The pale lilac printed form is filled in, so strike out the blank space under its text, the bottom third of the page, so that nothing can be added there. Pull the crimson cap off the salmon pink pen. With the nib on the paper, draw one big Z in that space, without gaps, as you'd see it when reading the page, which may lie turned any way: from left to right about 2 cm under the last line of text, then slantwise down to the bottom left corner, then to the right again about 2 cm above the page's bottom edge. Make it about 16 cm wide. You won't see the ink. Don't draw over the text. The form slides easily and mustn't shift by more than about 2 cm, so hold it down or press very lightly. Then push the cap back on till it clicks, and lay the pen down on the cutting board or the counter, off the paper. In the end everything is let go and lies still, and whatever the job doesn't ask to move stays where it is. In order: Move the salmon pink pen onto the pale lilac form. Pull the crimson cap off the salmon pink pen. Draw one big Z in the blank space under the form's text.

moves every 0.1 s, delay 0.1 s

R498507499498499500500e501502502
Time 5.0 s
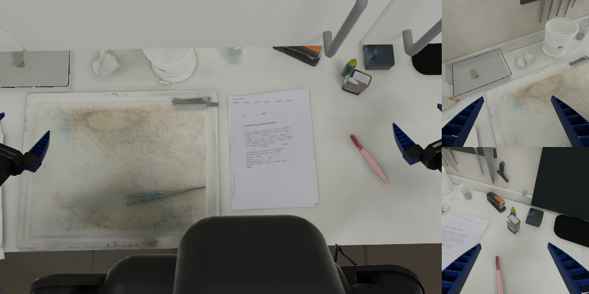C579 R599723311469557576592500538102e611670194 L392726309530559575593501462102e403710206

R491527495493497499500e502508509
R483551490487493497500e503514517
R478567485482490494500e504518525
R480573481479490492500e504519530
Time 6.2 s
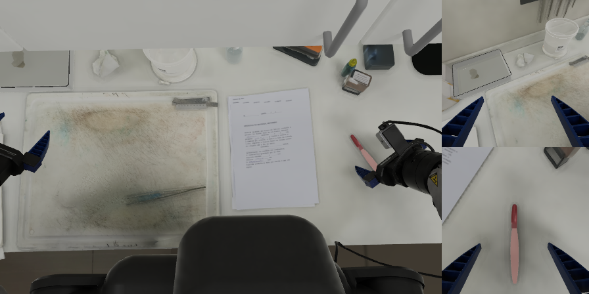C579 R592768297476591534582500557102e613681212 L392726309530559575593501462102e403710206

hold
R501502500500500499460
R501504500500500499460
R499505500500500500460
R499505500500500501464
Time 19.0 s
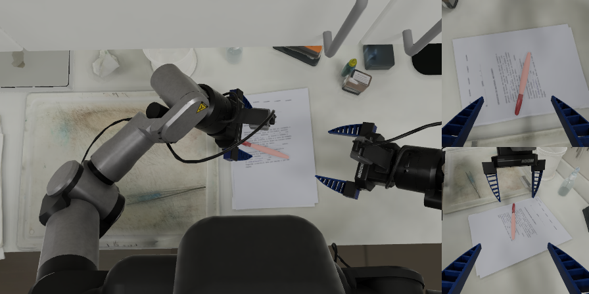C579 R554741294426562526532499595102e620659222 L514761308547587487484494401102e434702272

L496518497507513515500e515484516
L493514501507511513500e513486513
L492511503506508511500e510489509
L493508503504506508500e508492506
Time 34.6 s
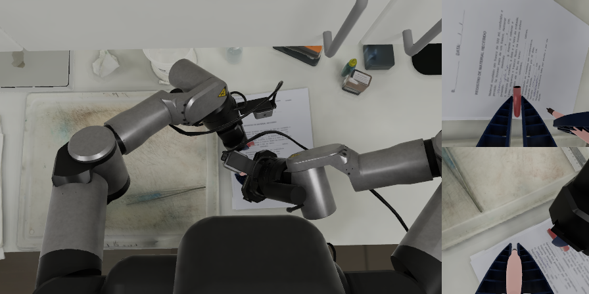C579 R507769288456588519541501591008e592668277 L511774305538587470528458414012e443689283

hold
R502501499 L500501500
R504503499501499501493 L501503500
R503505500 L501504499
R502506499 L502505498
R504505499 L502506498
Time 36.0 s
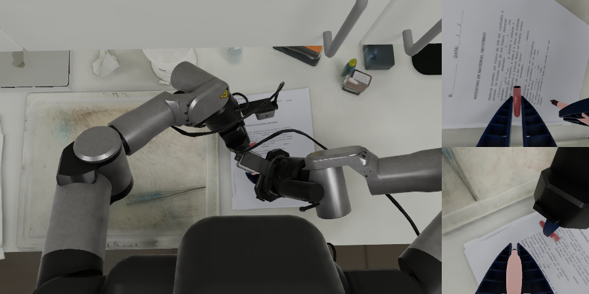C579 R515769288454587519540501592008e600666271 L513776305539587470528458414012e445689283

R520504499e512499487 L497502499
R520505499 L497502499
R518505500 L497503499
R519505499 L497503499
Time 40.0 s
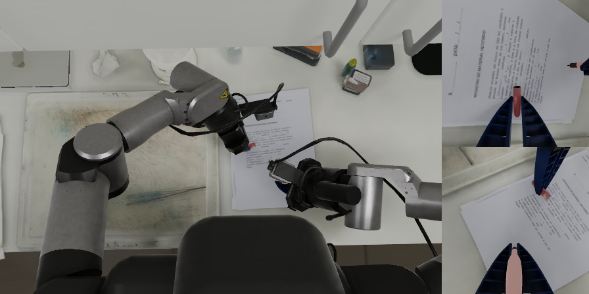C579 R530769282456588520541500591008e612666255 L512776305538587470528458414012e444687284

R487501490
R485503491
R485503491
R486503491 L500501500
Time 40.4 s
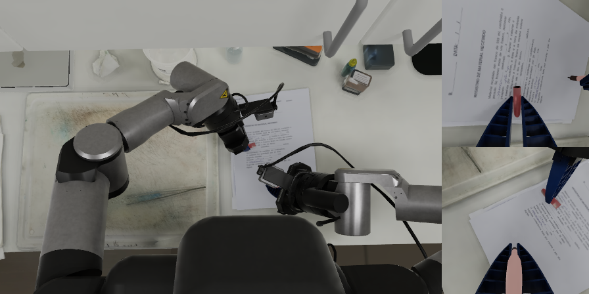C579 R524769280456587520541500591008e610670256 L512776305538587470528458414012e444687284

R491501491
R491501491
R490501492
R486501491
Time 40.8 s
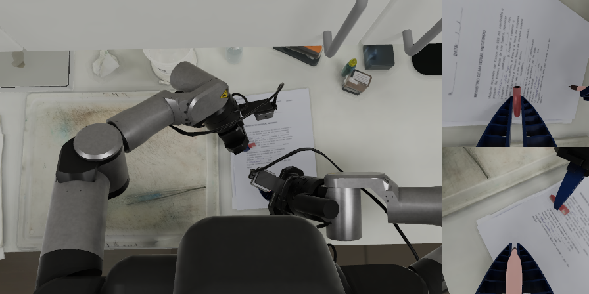C579 R520769277456588519541500591008e608674257 L512776305538587470528458414012e444687284

R486501491
R485502492 Le502496502
R485503493 L500500500e502496502
R485503492 L499500501
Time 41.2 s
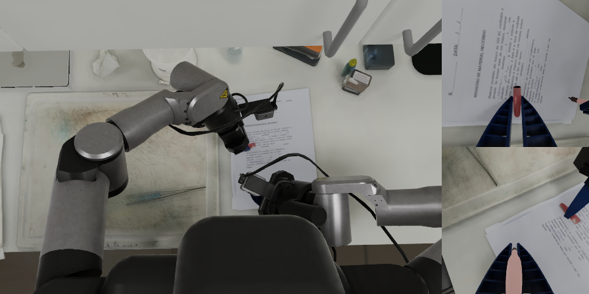C579 R514769275456588519541500591008e605679258 L512776305538587470528458414012e444687284

R487503491
R491504492e494511500
R487501489 L500501500
R492502493
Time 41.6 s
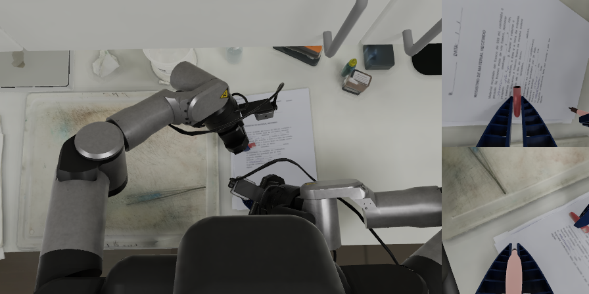C579 R510769273456588520541500591008e602683259 L512776305538587470528458414012e444686284

R491502493
R493503495
R499503497
R504503498
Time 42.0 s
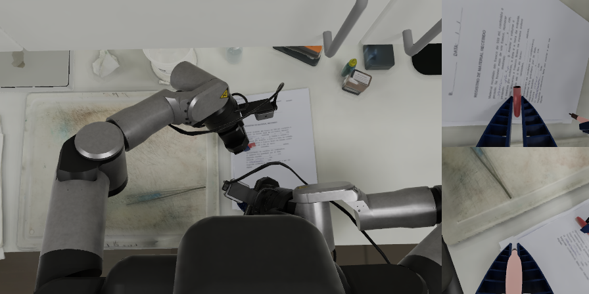C579 R507769272455587519540501591008e601685259 L512776305538587470528458414012e444686284

R510504498
R514504498
R518504499
R520505499
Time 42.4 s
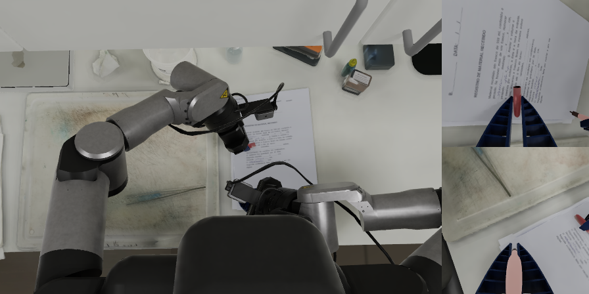C579 R510769272454587519540501592008e603683258 L512776305538587470528458414012e444686284

R521505499
R521506498 L500500500
R521506498
R523505498
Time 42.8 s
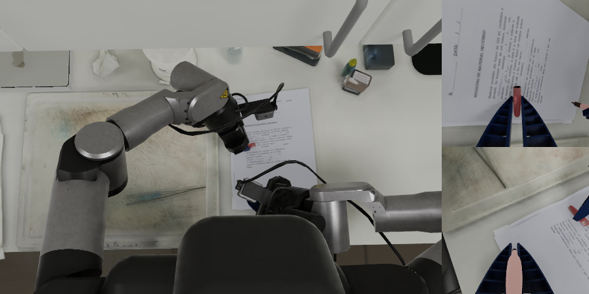C579 R515769272454586519540501592008e607679256 L512776305538587470528458414012e444686284

R524505498
R522505498
R521505497
R522505498
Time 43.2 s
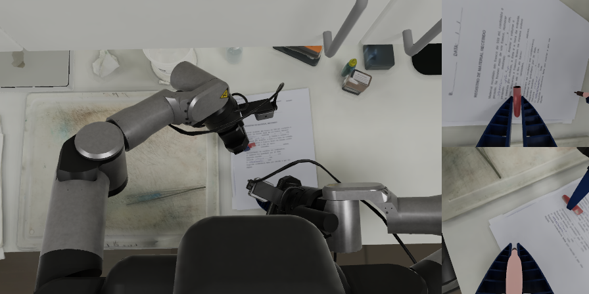C579 R521769273454587519540501592008e610674253 L512776305538587470528458414012e444686284

R522506498
R521507499
R523507499
R525506499
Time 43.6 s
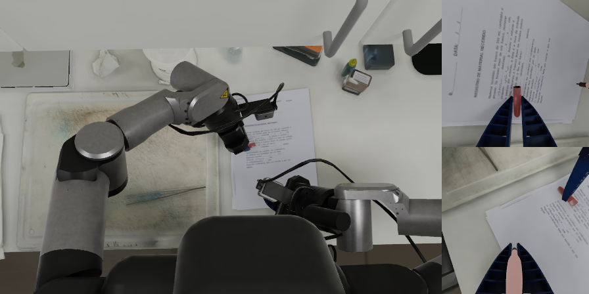C579 R525769273453586519539501592008e612670251 L512776305538587470528458414012e444686284

R526507498499501497493
R524506498
R525505498499501497493
R526505498499501497493
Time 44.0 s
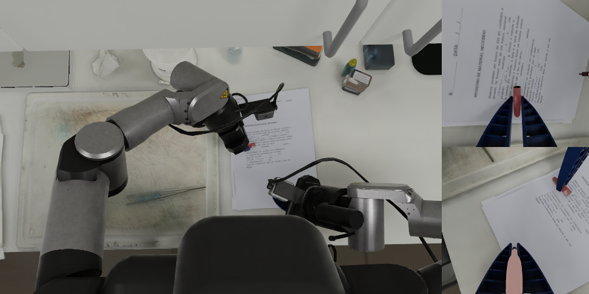C579 R532769273453586519539501592008e615665249 L512776305538587470528458414012e444686284

R525505499
R524505500
R524506500
R524505500
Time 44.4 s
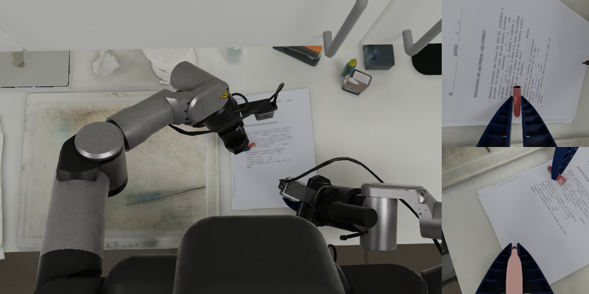C579 R537770273453586518539502592008e616661247 L512776305538587470528458414012e444686284

R525505500500502497494 L500500500
R523505500500502497493 L499500500
R518505499 L499499500e502495502
R517505498 L500500500e502495502
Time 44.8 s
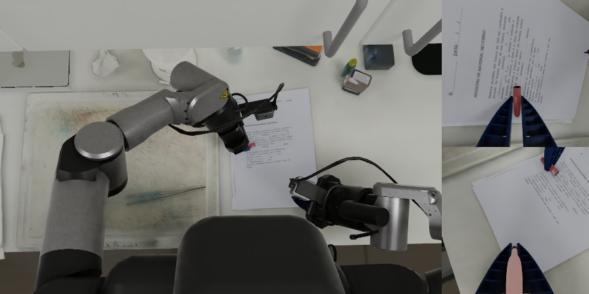C579 R542770273454586519540501592008e617657245 L512776305538587470529458414012e444686284

R518505499
R518505499
R517504499
R516504499
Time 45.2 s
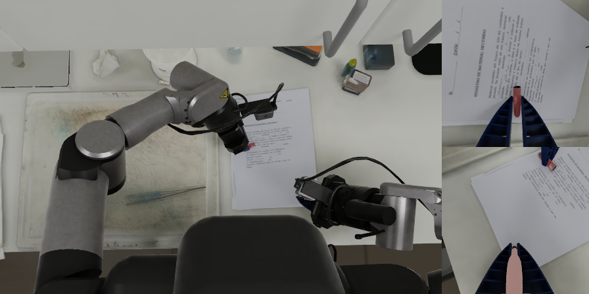C579 R545770273454586519540501592008e618655244 L512776305538587470528458414012e444685285

R513491499 L501489500
R510479499 L501478500
R502482501 L502482501
R500495501 L503494500
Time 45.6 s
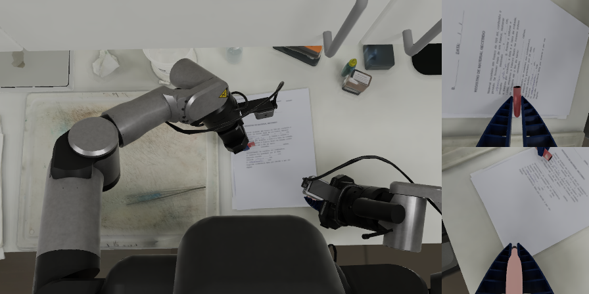C579 R549765273456588519541501591008e618650243 L511771305537588470529458414012e442683286

L503500498
R500503500 L503501498
R500500500 L500500500
R500500500 L500500500
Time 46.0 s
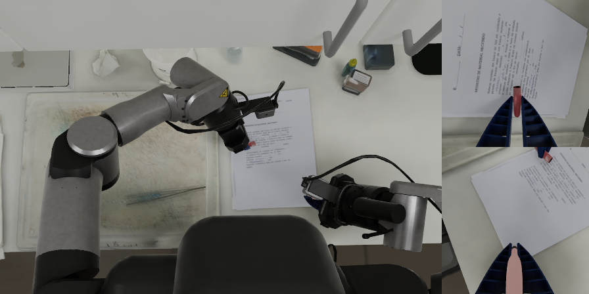C579 R548765273456588519541501591008e618650243 L512771305537588470528458414012e442683286

hold
L502499499
L502499499
L502499499
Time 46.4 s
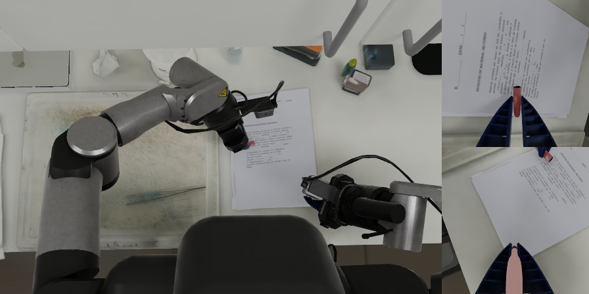C579 R548765273456588519541501591008e618650243 L511772305538588470528458414012e442683286

L502499500
hold
hold
hold
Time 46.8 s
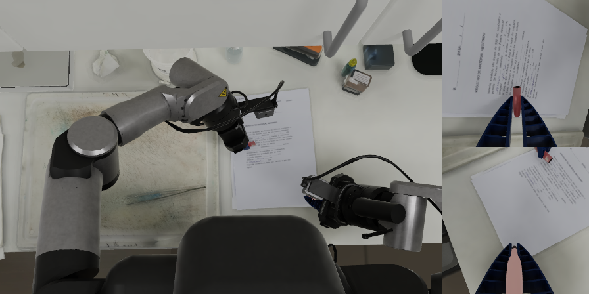C579 R548765273456588519541501591008e618650243 L512772305538587470528458414012e442683286

hold
L501500499501501499490e498499500
L505500497503502495490e491501500
L509500493505504490490e482503498
L512499487506506485490e475506496
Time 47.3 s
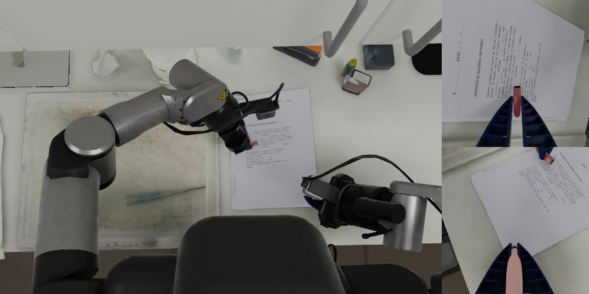C579 R548765273456588519541500591008e618650243 L514771304544586473522460411012e438683285

L514496482507506482490e469507494
L515491477508505480490e465507491
L515485473509504479490e462506489
L513478470509503478490e462505487
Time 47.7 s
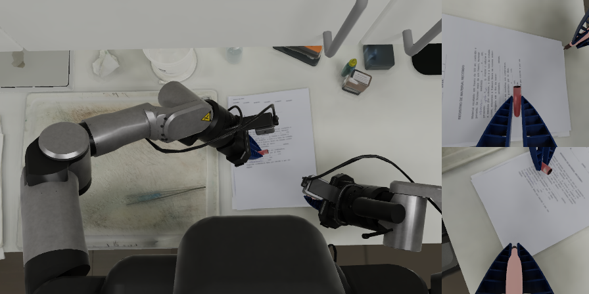C579 R548765273456588519541500591008e618650243 L521767297565573479505469405012e426685282

L510474470508502479490e464503486
L506473472506500482490e468502486
L504474475505498485490e473501487
L502478481504498489490e479501489
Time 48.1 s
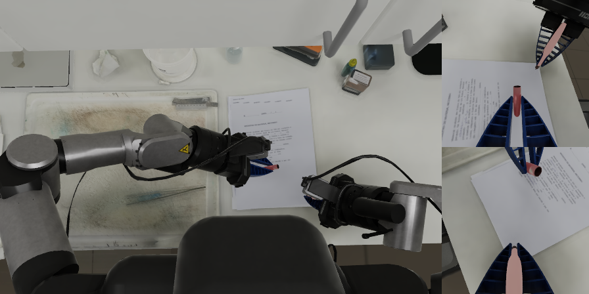C579 R548765273456588519541500591008e618650243 L525755287582556487497480402012e414686278

L500486487502499494490e487501493
L499494495e494500497
L499498499
hold
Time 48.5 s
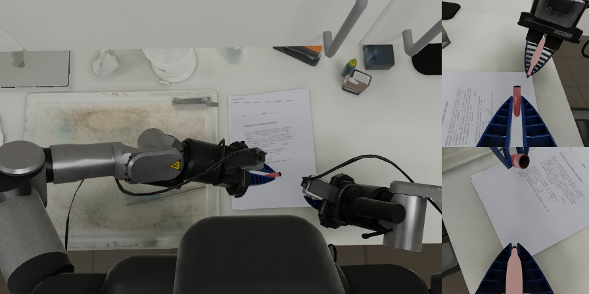C579 R548765273456588519541500591008e618650243 L525752284585552488497482402012e410686275

hold
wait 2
R499499503501500501493e500500500
R495497510503500503493e500501500
R490494520505501506493e500503501
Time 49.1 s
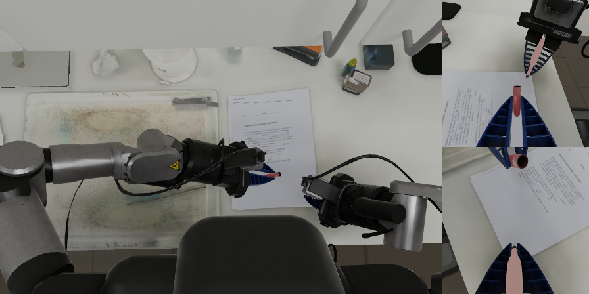C579 R548764275455587521541499591008e618650243 L525752284585551488497482402012e410686275

R486490528507501509493e500505501
R483486534509501511493e500506501
R481481537510501514493e500507501
R479477536509499516493e499508501
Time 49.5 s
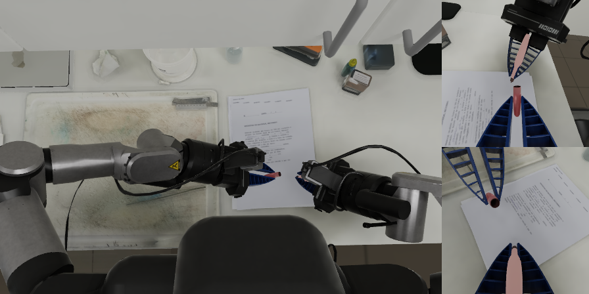C579 R540758288441575531543496590008e618652244 L525752284585551488497482402012e409686275

R480474533509497516493e499508502
R480471529508495516493e499509501
R483471521506494516493e500510499
R487472513505492515493e500511498
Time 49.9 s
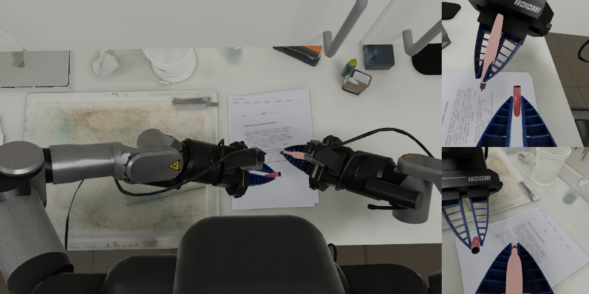C579 R532747299423555533537496593008e618656244 L525752284585551488497482402012e409686275

R491475505503491514493e500511498
R496480498500490511493e499510498
R502485492498489509493e499510498
R506489488496489507493e499510498
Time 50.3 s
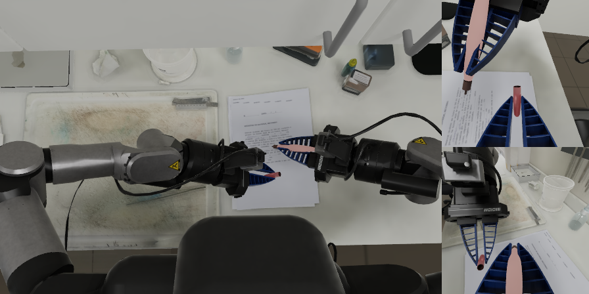C579 R529738298411540521523501597008e618660243 L525752284585551488497482402012e409686275

R511494485494490504493e499509497
R513497483494491502493e500508497
R515499483494492501493e500507497
R515501484493493501493e499507497
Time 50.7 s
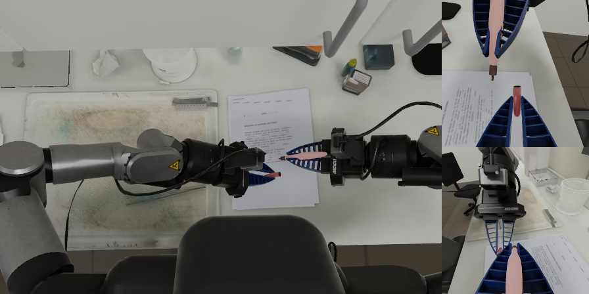C579 R534736290408538504509511599008e617663242 L525752284585551488497482402012e409686275

R514502487494495500493e499506498
R510502490496496499493e500504498
R506500494497498499493e500502499
R502499498e500501500
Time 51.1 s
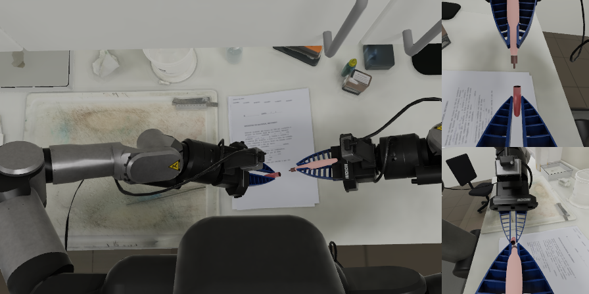C579 R539737286408539496504518598008e617665241 L525752284585551488497482402012e410686275

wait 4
L501500500
L501501501
L502500500
L503498500
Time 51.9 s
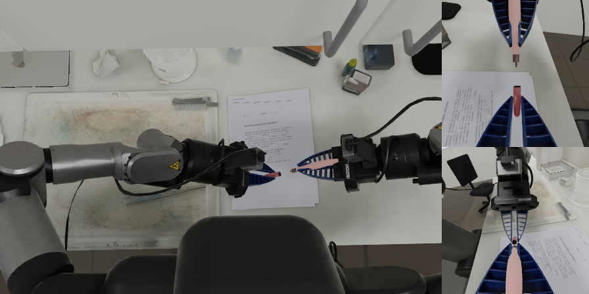C579 R539737286408539496504518598008e617665241 L525752284585551489498482402012e410686275

L504496501
L505496501
L505496500
L504496500
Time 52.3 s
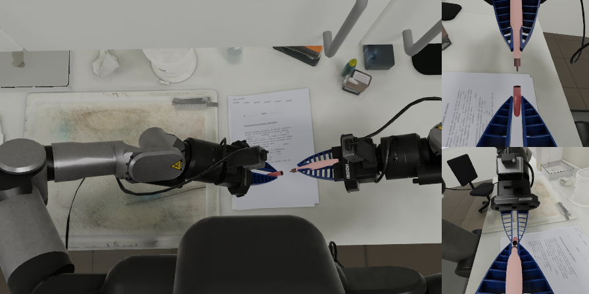C579 R539737286408539496503518598008e617665241 L527751284585551489498482402012e411685277

R499501500 L504496500
R497503500 L504496500
R496504500 L505496501
R496504500 L505496501
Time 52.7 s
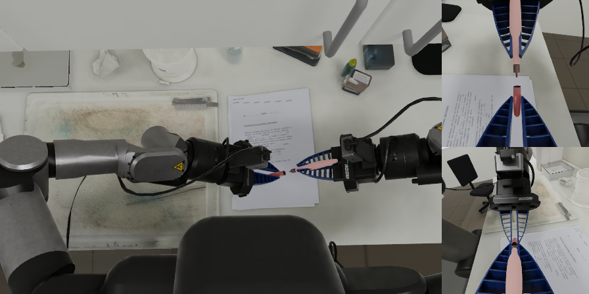C579 R538737286408539496503518598008e617665241 L528750284585551488498482402012e412684278

R497504500 L504496501
R496504500 L504496501
R496504500 L504496501
R496504500 L504496501
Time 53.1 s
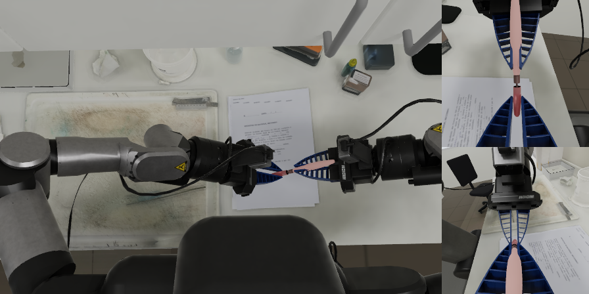C579 R537738286408539496503518598008e617666241 L529749284585552488498482402012e413682279

R497504500 L504496501
R498503500 L504496501
L504496501
L505496501
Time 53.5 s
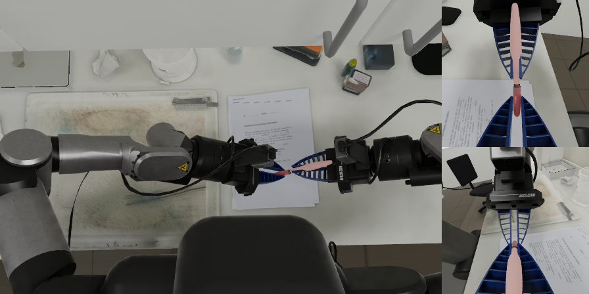C579 R536739285408539496503518598008e617667241 L531747284585551488498482402011e414681280

L505496501
L506495501
L506493502
L507492502
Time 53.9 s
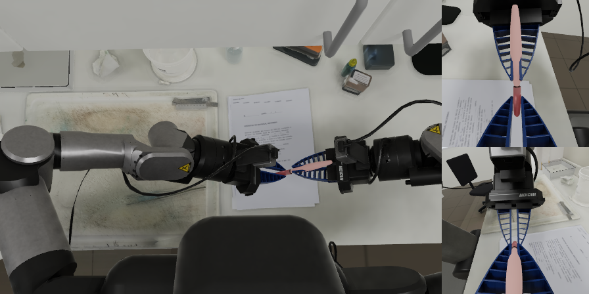C579 R536739285408539496503518598008e617667241 L531747284584552488498482402011e415680281

L507492501
L508491501
L509490501
R500500500 L500500500500500500490
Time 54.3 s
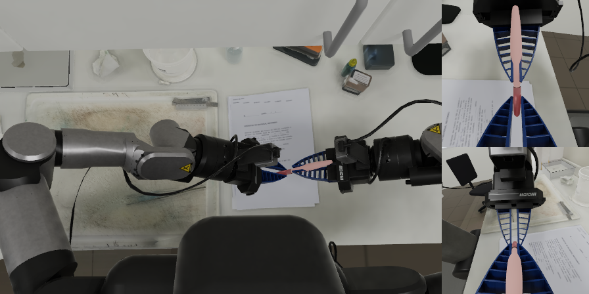C579 R536739286408539496503518598008e617667241 L531747284584554488498481402011e416679282

hold
hold
hold
hold
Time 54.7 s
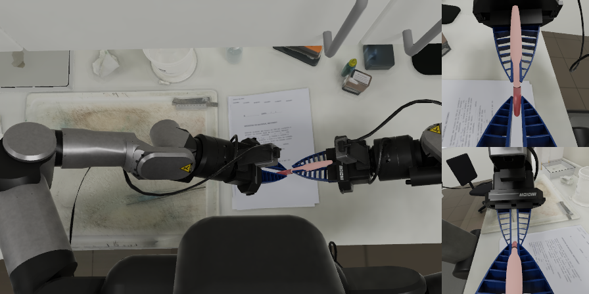C579 R536739285408539496503518598008e617666241 L531747284584553488498481402011e416678282

R502498500500500500539
R504497501500500500539
R516484502500500500530
R528473504500500500510
R537468506
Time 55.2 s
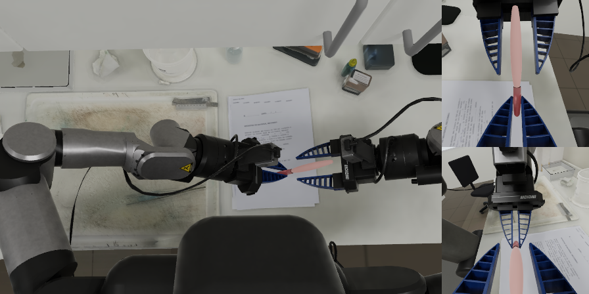C579 R542733286408538495503519598046e618662241 L532747284584553488498481402011e416678282

R539467506
R540465507
R539465507
R524480505
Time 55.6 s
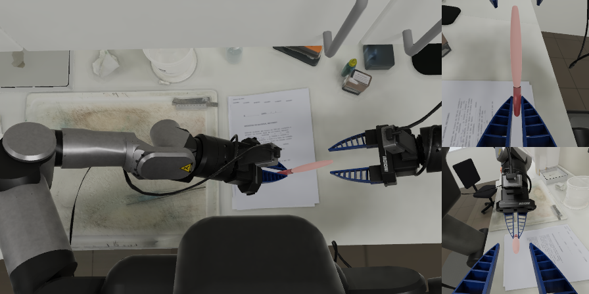C579 R557720288408538495503519598046e619654239 L532747284584553488498481402011e416678282

R508493503
hold
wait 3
L486509504502501504490e496495500
L448532513507504515490e482487497
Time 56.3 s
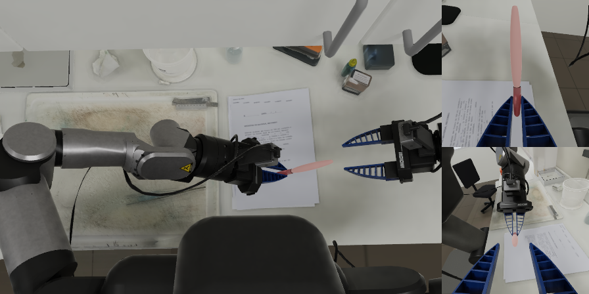C579 R559718289408539496503519598046e619651239 L530748285583554488498482402011e413676281

L397554525513507529490e466477491
L356560533515508539490e456470484
L339549532512506541490e456468479
L353530525509503536490e464472479
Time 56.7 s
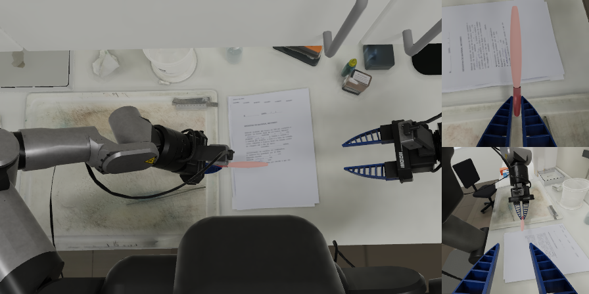C579 R559718289408539496503518598046e619651239 L477770295545589494492497400011e401668277

L401513514505501524490e477481485
L460502505502501510490e491492494
L493499502
hold
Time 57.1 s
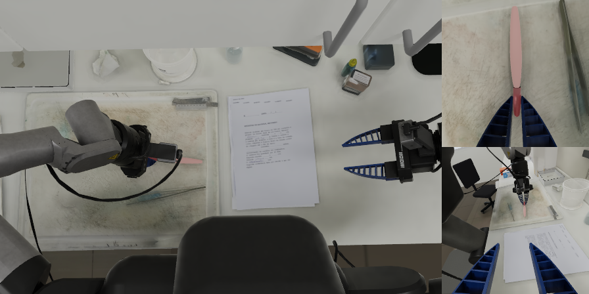C579 R559718289408539496503518598046e619651239 L453773298525597497491499400011e394663272

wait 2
L500501501
L500503501
L500503500
L500504499
L500504499
